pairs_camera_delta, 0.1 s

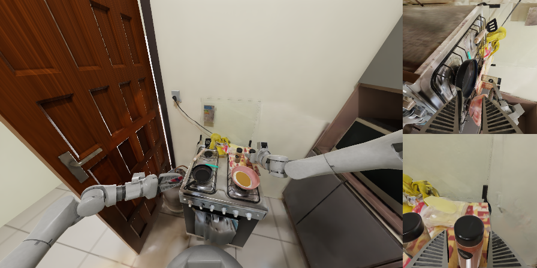R 348 145 815, 9 5 99, 99 7 -9, 69. L -130 245 628, 78 3 62, 21 -95 -21, 38. Base. Camera 665, 0 -85 -53

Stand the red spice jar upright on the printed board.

R: position x=-1 y=-1 z=+0 grip=+4 | L: position x=+0 y=+0 z=+0 rotation rx=+0.0 ry=+0.0 rz=+0.1 grip=+2 | base forward=+0 left=+0 turn_left=+0.0
